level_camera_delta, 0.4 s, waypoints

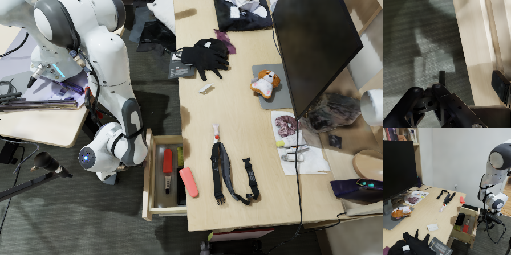R -240 1055 356, 26 92 28, 96 -22 -18, 60. Camera 919, 0 89 45, 100 0 0

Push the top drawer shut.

R580520500496501450499
